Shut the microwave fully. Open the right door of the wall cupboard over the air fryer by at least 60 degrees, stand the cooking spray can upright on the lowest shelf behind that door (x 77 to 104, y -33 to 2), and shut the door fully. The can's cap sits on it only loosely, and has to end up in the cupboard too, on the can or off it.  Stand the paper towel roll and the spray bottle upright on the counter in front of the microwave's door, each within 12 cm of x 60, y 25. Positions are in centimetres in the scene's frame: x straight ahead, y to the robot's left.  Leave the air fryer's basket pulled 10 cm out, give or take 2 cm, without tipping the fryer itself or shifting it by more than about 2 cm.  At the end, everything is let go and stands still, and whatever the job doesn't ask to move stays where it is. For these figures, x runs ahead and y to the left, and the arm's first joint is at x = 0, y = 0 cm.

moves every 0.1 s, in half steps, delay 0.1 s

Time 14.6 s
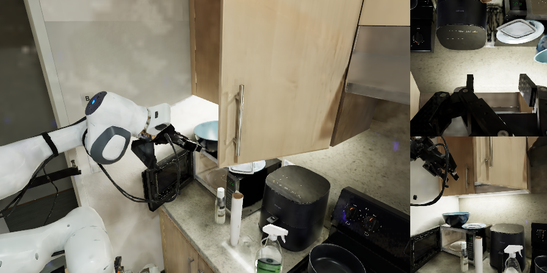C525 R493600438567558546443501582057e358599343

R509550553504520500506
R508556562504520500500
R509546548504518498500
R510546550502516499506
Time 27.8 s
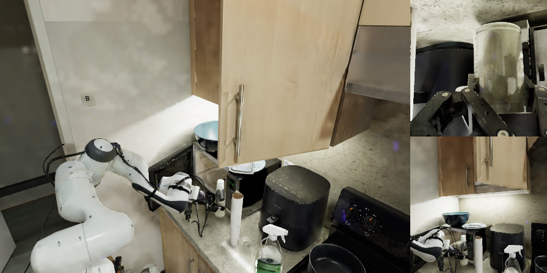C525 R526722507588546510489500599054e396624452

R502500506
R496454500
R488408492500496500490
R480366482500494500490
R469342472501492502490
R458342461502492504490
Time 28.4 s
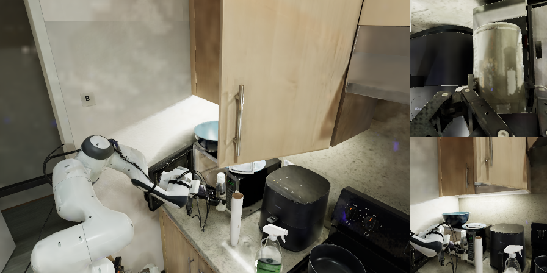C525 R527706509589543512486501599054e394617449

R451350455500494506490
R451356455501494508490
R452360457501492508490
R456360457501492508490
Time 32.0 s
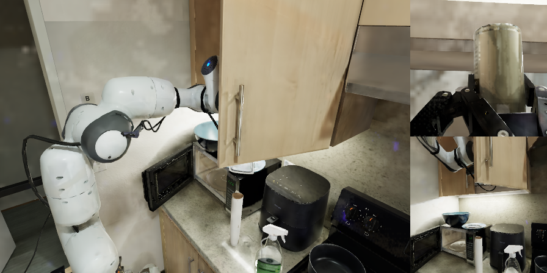C525 R570574495573546551441504581054e436563390

R505436517518498490490
R505438517516498491490
R502436514516498491490
R498434510516498491490
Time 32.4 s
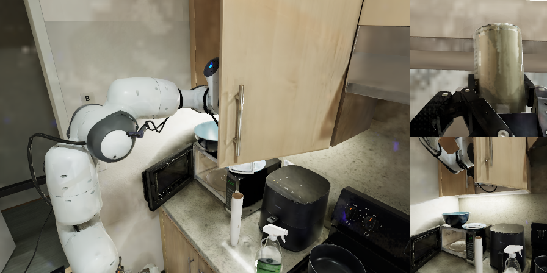C525 R571575497573545551441504581054e438564391

R495434509517498493490
R494434507517498493490
R494434507516498491490
R494434507516500491490
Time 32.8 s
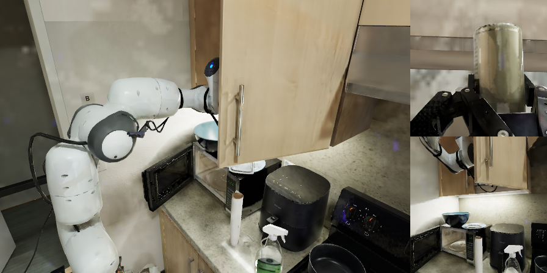C525 R571574497573544552441503580054e438564391

R494444507512500493490
R493462505509500496490
R494482502506500500490
R494498500
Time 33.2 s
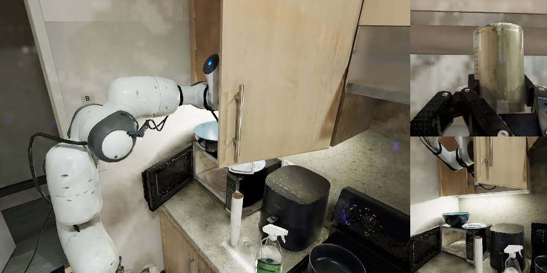C525 R571566498574538555440501580054e438564391

R496506500
R497506497
R497506497
R497506497
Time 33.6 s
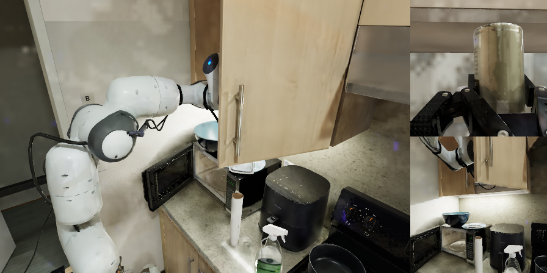C525 R571566498574538555440501580054e438564391

R497506497
R497506497
R497506497
R497504497
R497502497
R497500497
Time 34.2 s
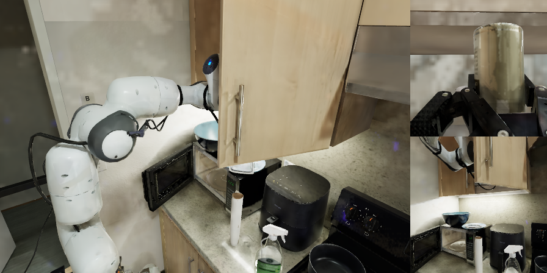C525 R571567498574538555440500580054e438564391

R497498497
R497498497
R497498497
R497498497
R497498497
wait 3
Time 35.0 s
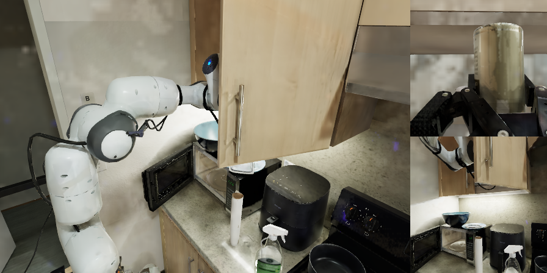C525 R571566498574538555440500580054e437564391

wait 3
R505506502
R510510504499500503490
R516514506
R522516510498500505490
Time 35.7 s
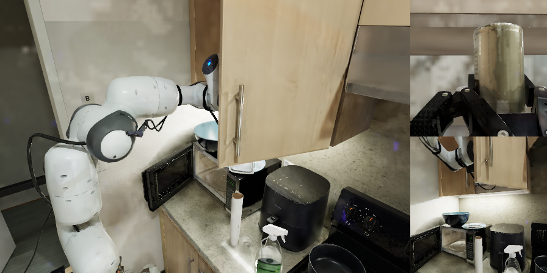C525 R571567498574539555440500580054e437564391

R528516516497500508490
R535512522495500509490
R541504526494500507490
R545498531494498507490
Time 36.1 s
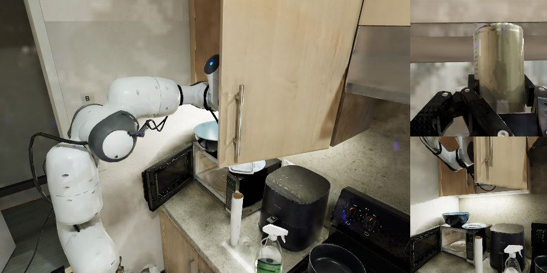C525 R572570498573543553441499581054e439564392

R549500534495498504490
R549500536494498502490
R549502536
R547502535
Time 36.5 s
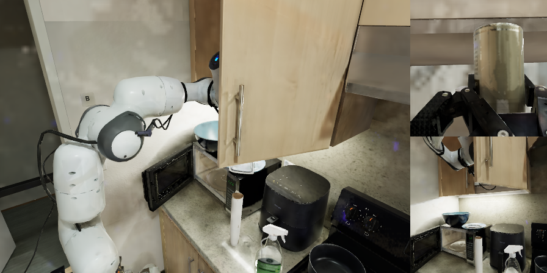C525 R576570501572545552442499581054e442566395

R543502530
R541504526
R539504525
R539504525
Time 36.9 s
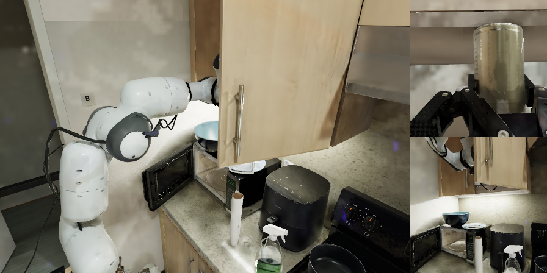C525 R579570503572545552442499581054e446568398

R533504523
R530506520
R529506518
R526506515
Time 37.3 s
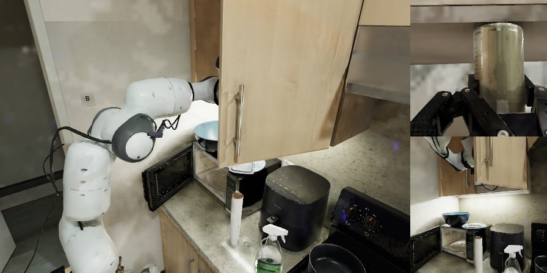C525 R581570504572545552442499581054e447569399

R523506514
R521506513
R518506512
R517506510
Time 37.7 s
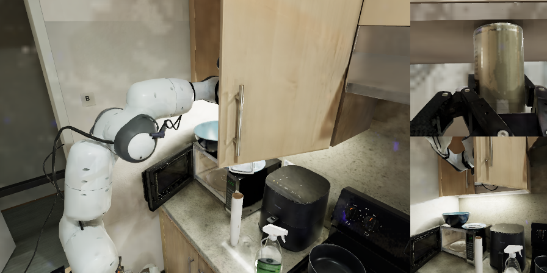C525 R582570505572545552441500581054e449570400

R512506508
R509506505
R503506503
R498506501
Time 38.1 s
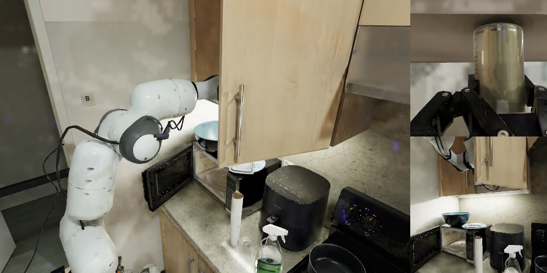C525 R584570506572545553441500581054e451571401

R496506500
R495506498
R495506498
R495506498
R495506498
R495506498
R495506498
R495506498
R495506498501500502535
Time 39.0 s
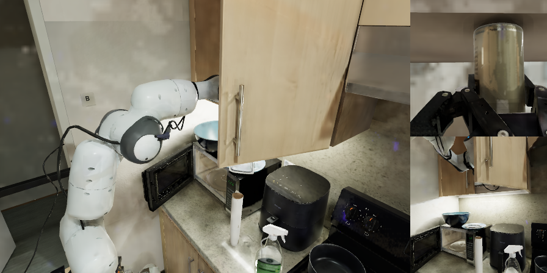C525 R584570506572545553441500581054e451571401

R495506498501500502535
R495506498501500502535
R497494497502500499527
R500480496503500497518
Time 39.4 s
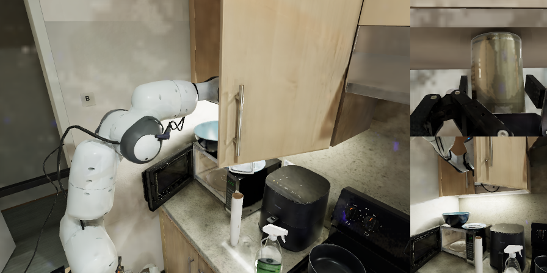C525 R583574507571548552441500580079e451571401

R500478494503500497510
R500480496
R501488497
R503494501
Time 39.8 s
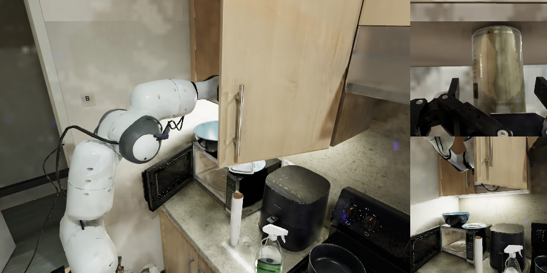C525 R583571506571546553441499581088e450571401

hold
R503500503
R503500503
R503502503
R503502503
R482500488
R463496472
R440488455
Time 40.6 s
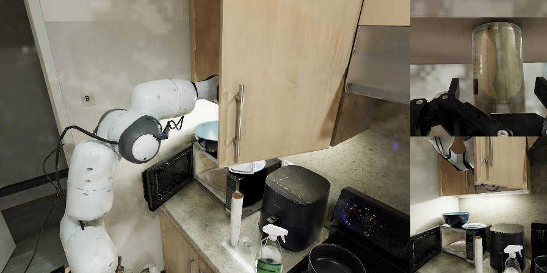C525 R582570505571545554440499580088e448569399

R422482442
R409464432500500500500
R402450426499502498500
R401434422501502497500
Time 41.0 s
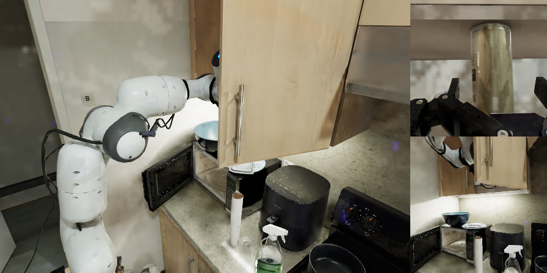C525 R573565499572544554440499580088e440565393

R403424423502502495500
R405418422503502497500
R409418423503502497500
R435450443
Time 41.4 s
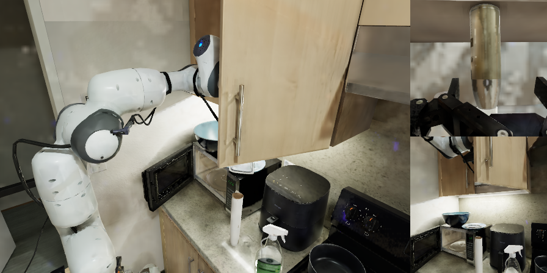C525 R560550490574538556440500580088e429561385

R460480460
R482506477
R496516486498502505500
R500514489498502505500
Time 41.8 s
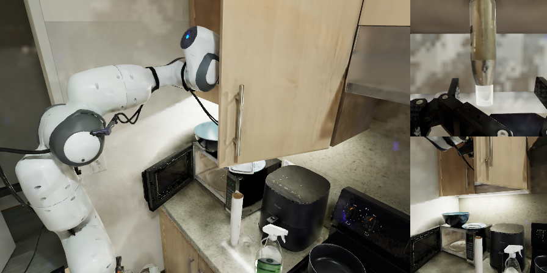C525 R555546487574538556440500580088e423560381

R500508489
R498502490
R497500493
R496498495
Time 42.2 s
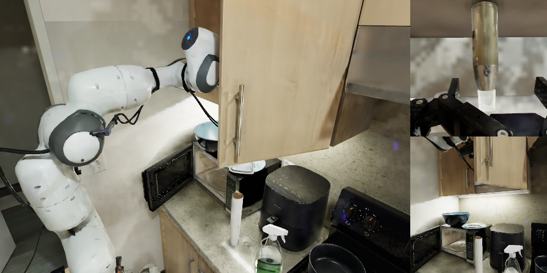C525 R556547486574539555440499580088e423560381

R497498497
hold
hold
hold
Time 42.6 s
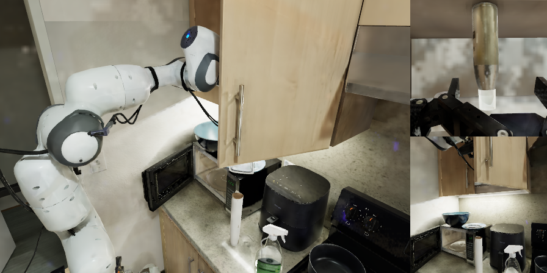C525 R555547485574539555440499580088e422560380

hold
R476506484498500501482
R452510468497500503482
R430514451496500506485
R433512452495500504495
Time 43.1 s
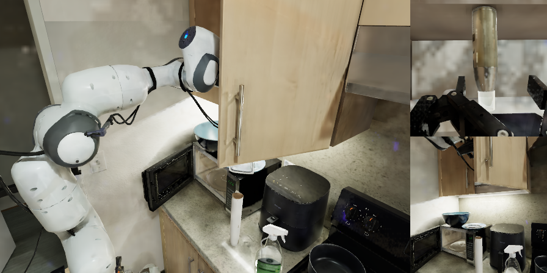C525 R551548483573541555441499580070e419560378

R427514448495500504482
R423518445495502504482
R420522442496502506485
R434518450497502503495
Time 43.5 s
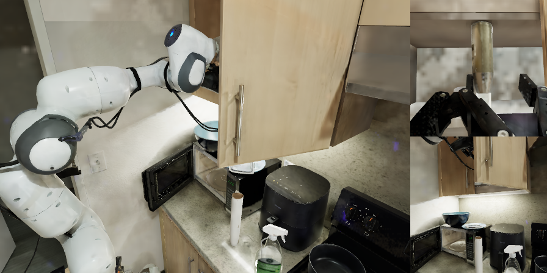C525 R541550476572544553441500580052e410561372

R433516448498502505482
R429518445498502505482
R424518443498502505485
R437514453498500505495
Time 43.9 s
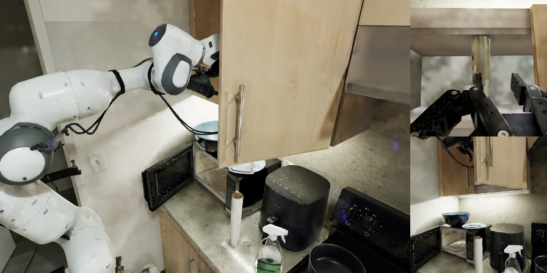C525 R531552469571547552441500581034e400563365

R435514449498500505485
R433516443498498505485
R429518439498498505488
R442514448
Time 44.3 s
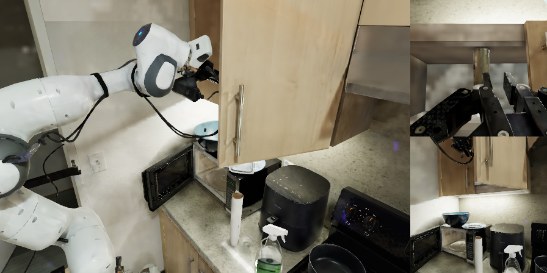C525 R521555461570551550442501581018e392567359

R445514441501496502489
R447516435502492504489
R443518426500492504492
R455512439500492504500
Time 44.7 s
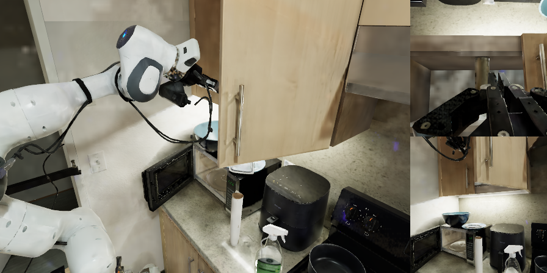C525 R512558451568553550440501580007e384573351

R456512436501490502494
R460514430501488502494
R461518421502486504494
R469514435502488504500
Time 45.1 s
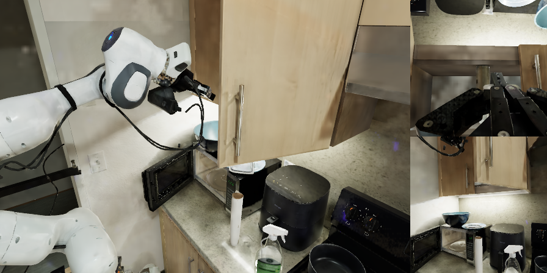C525 R507560442566555551438501578001e379578344

R470514432503486501500
R473516429501486502500
R474518418501484502499
R481512432503486501499
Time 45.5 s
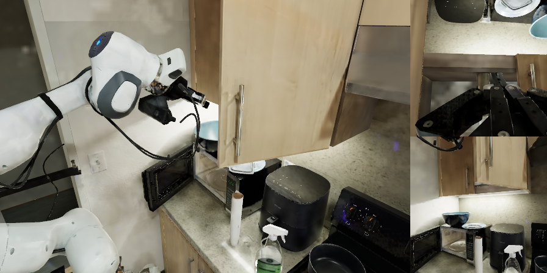C525 R502563431562557554434501575001e376585336

R483512429503484501499
R486514426503482501499
R487518417501482502499
R493512431503484501499
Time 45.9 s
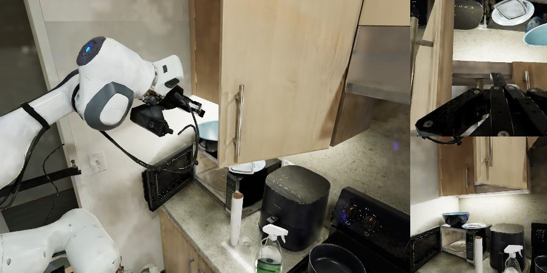C525 R498566418557558559428500569001e374593328

R508512430503482501499
R523512425502480499499
R536514416500476500499
R535510433500482500499
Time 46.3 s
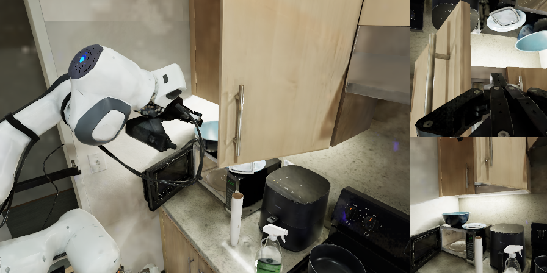C525 R499569408551557564422500563001e376598322

R553502439500480500499
R569498443500478500499
R585496439498476501499
R581496449498482501499
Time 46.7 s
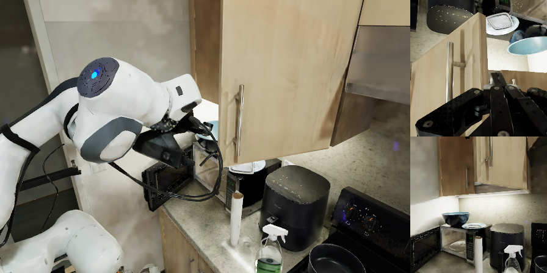C525 R505571399542556571414499552001e383600316

R592494455496482502499
R602496460494482500499
R616498456494480500499
R604498463494484500499
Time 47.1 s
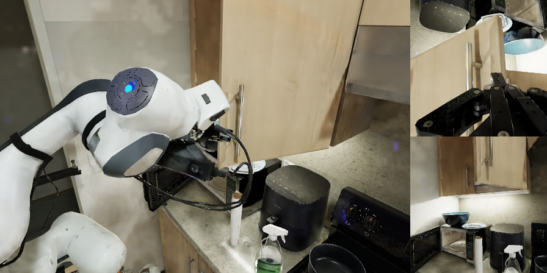C525 R512571394535555576409499542001e393600311

R610498483494486500499
R615498500492488501499
R624500511492488501499
R609502511490492502499
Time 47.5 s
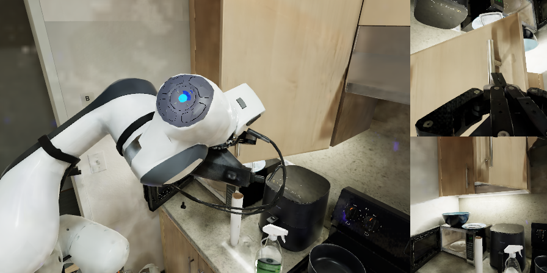C525 R523571393527554580406498533001e406597309

R603502529489496500499
R600502543489498500499
R602502553489500500499
R595502545491502499499
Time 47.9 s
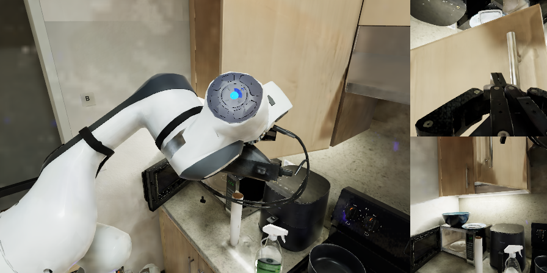C525 R532571399521555581404497527001e417593311

R599500552490504498499
R601498556492504497499
R607498564492504497499
R596498553492504497499
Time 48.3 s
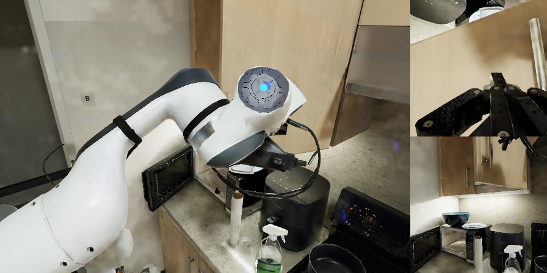C525 R540571407519555581403497524001e427589314

R571498555492506497499
R545496555491508495499
R531496548491510495499
R526498541494512496499
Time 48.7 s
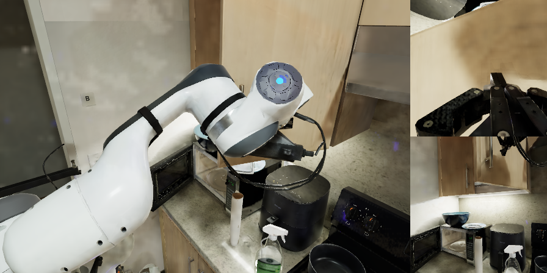C525 R544571416518556581402499522001e433586317

R521502550495518498499
R515504561497522499499
R511506580498528501499
R508510592496530500499
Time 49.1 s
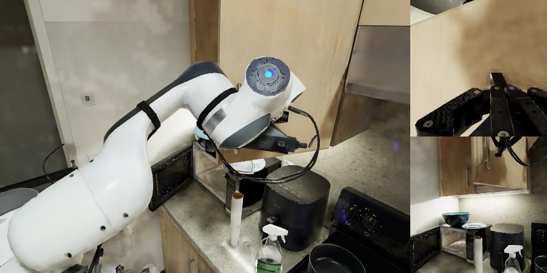C525 R543570423521554581403499526001e432584319

R510512593496532500499
R516512597496532500499
R522514599496532500499
R526514595496532500499
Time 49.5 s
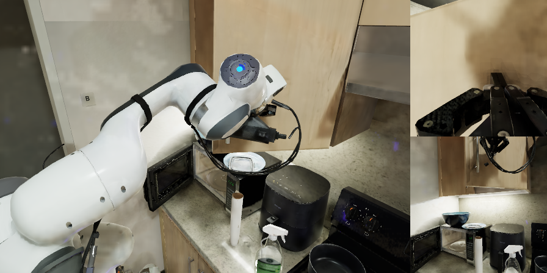C525 R540569437529554579406498535001e429580323

R534512597497532499499
R538510597497532497499
R543510593497532497499
R548510595497532497499
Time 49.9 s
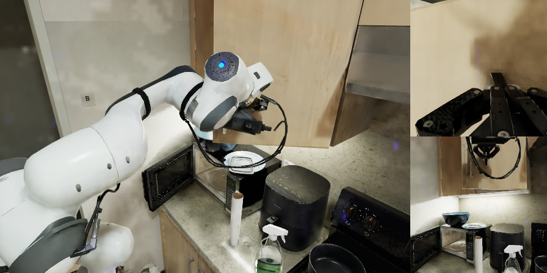C525 R541570451536553576410498544001e429574331

R555508596497532497499
R558506593498532496499
R564502592498532496499
R571496594498532494499
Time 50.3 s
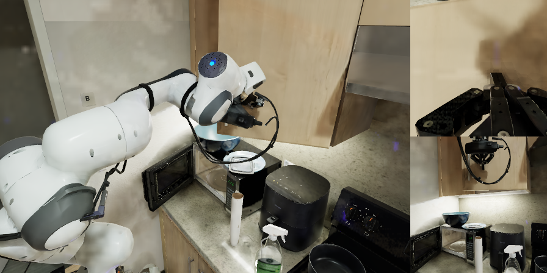C525 R544572464544553572415497553001e429568342

R574490590498532494499
R580488593500532494499
R587486594500532494499
R585486590501530493499
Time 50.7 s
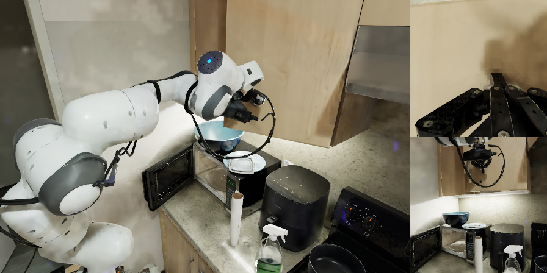C525 R550573475552553567422498562001e431564356

R587484585501532493499
R585484575501532491499
R579482565502530490499
R564480549502524490499
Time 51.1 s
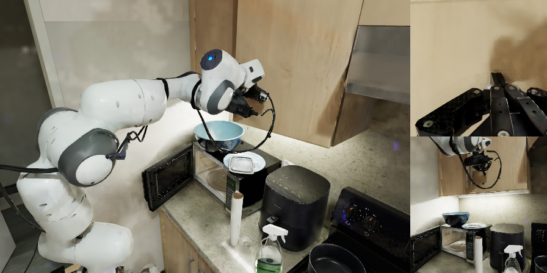C525 R558573484560553560430498571001e433561370

R554480542501516493499
R546478537501512493499
R537476532501508493499
R536478530501506493499
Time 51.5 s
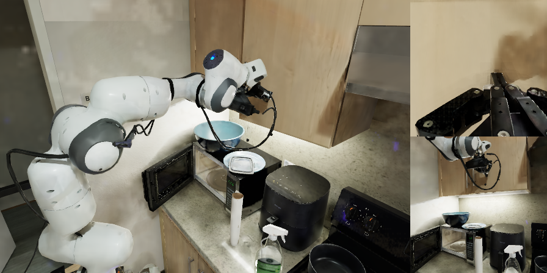C525 R563573488563553558433498574001e434561379

R534480529501506493499
R530480525499504492499
R528480525498504490499
R528480525498502490499
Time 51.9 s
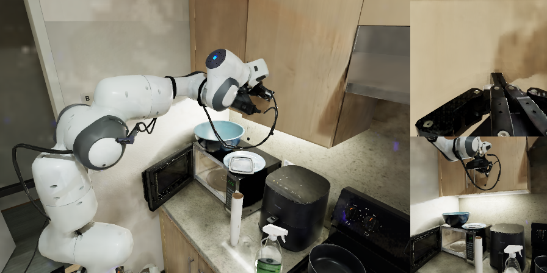C525 R565573489563552557434496575001e434562382

R527480523499502492499
R525480524499502492499
R525480524496502491499
R523480523496502491499
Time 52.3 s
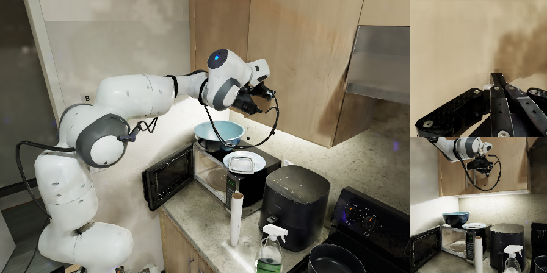C525 R566573490563552558434496575001e435562384

R523482523496502491499
R522482521497502493499
R519482520497502493499
R517482519497502493499
